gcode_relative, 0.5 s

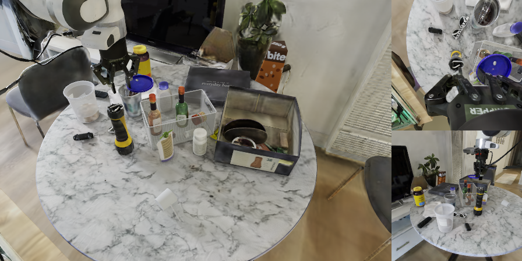R 537 109 269, 1 4 -100, 93 -36 -1, 43. Camera 133 -467 742, 58 41 -70, 60 -80 2

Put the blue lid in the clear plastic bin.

G91 G1 X49.1 Y-11.0 Z-10.0 A-0.3 B0.0 C-8.4 S53.3
